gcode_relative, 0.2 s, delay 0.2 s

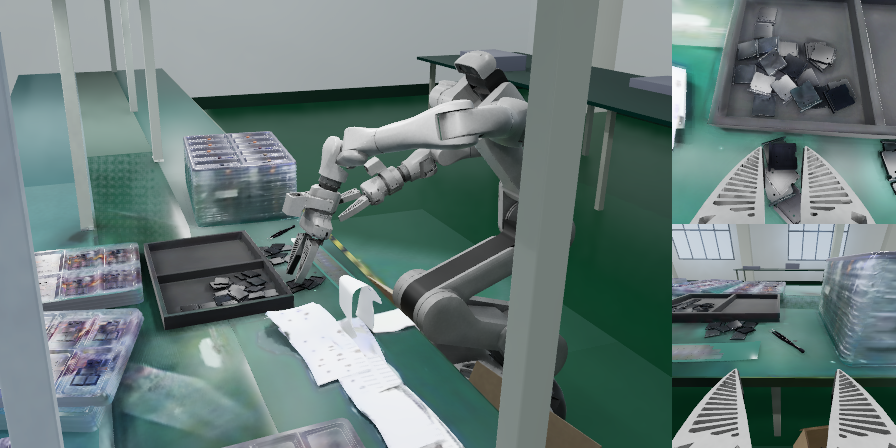R 329 -270 55, 91 -2 -40, -2 -100 2, 119. L 583 122 40, 38 3 -92, 8 -100 0, 51. Camera 1070 1745 794, -33 -88 -34, -94 35 0

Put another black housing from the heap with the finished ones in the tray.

T1 G91 G1 X0.0 Y0.0 Z0.0 A0.0 B0.0 C0.0 S119.8
T2 G91 G1 X0.8 Y-0.4 Z-4.4 A0.1 B-0.1 C0.1 S53.0
